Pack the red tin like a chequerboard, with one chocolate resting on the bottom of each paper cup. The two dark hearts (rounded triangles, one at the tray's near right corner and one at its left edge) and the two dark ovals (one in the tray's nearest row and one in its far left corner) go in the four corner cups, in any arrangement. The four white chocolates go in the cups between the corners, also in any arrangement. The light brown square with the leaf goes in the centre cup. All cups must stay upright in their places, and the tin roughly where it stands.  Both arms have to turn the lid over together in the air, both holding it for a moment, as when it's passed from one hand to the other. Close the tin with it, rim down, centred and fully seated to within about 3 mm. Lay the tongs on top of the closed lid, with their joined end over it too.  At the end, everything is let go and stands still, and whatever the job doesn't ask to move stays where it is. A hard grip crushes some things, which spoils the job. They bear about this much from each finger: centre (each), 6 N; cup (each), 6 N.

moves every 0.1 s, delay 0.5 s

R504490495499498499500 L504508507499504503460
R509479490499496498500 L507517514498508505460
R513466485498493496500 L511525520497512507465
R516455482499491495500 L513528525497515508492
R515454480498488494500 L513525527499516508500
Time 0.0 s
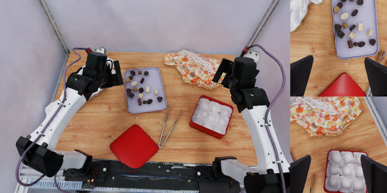C559 R590669372528548583593509464086 L464679377515565574597476502086

R508471484496489495500 L509515522501513506500
R506478484494489495500 L511514526502515506500
R505480484494488495500 L513515530502517506500
R506478485495489495500 L513515531502517506500
R504482489497492496500 L515516535503518506500
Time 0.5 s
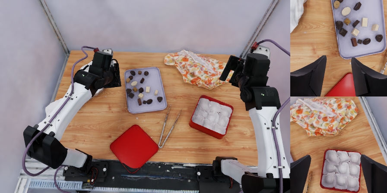C559 R596656367526546585594507467086 L468690382517572567598484493040

R497492493498493497500 L516513537504520505500
R495499497498494499500 L516507537506519504500
R496499499499496499500 L516510539505520504500
R498497500500497499500 L517514538505520504500
R498496501500497499500 L516511536505519503500
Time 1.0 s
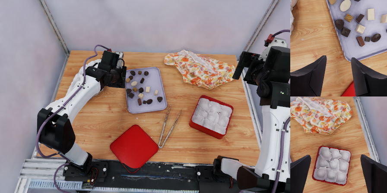C559 R601647362523549584596502473086 L471703388520579558597492477040

R499495501 L517514537505520503500
R499495501 L517516537504521502500
R499497500 L516513537505520502500
L516515537504521501500
L515514533504520501500
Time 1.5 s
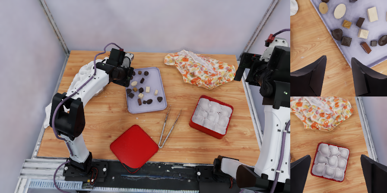C559 R600648361519551584597500477086 L477714397527582551590498456040

L514511531504518500500
L511510525503516500500
L509507520503514500500
L507504517502512500500
L506502515502510499500
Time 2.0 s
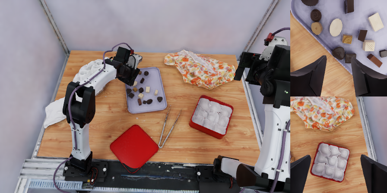C559 R599647362518551584598500479086 L482724408533584543578501438040

L505500513502508499500
L504500511501507499500
L504500511501507499500
L504500511501507499500
L504501510501506499500
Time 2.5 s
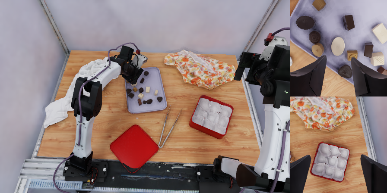C559 R599647362518551584598500479086 L486730414537584539569503427040

L502499508501505498500
L502496507501503498500
L501494506501503498500
L501493506501502498500
L501494506501502498500
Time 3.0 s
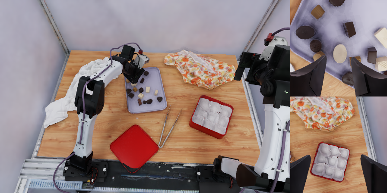C559 R599647362518551584598500479086 L487733416539585537564504423040

L501495506501502498500
L501496505
L500497503
hold
hold
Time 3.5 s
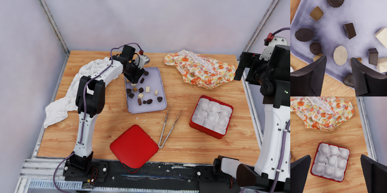C559 R599647362518551584598500479086 L487733417539585536563504422040

hold
hold
hold
hold
hold
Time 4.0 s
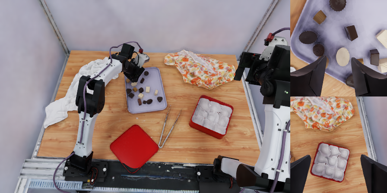C559 R599647361518551584598500479086 L487732418541584536562503421040

L501507498499500500500
L501513497497500501500
L501516496497500501500
L501518495496500501500
L501515496497500501500
L501512496
L501511496498500501500
L501511496
L501513496497500501500
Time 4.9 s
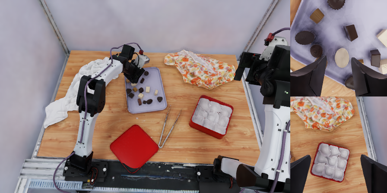C559 R599647361518551584598500479086 L487736417541585534561502421040

L501512496
L501511496
L501507497
L501503498
L501502498
